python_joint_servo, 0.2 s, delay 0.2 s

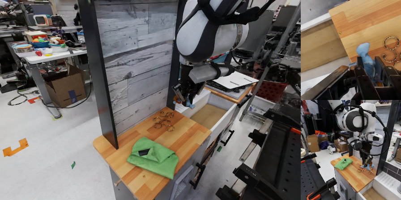R joints 13 48 -17 -106 15 151 7, 607 -59 120, -4 -9 -100, 33 94 -10, 26. Camera 366 390 449, 59 -58 -56, -68 -73 4
arm.servo_j([0.224, 0.841, -0.295, -1.858, 0.257, 2.631, 0.128])
arm.gripper.move(0.026)

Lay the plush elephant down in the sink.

arm.servo_j([-0.227, 0.908, -0.102, -1.745, 0.253, 2.549, -0.475])
arm.gripper.move(0.000)
